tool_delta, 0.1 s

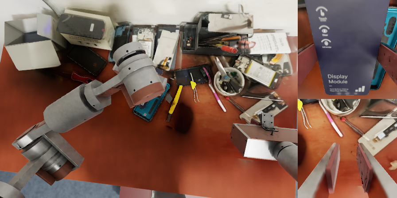R 249 519 -11, 3 94 35, 100 0 -10, 20. L -65 611 127, 0 100 0, 89 0 -45, 74. Camera 661, -8 99 12, 100 8 0

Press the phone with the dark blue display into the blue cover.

R500500500500500500499 L502503500500500501489
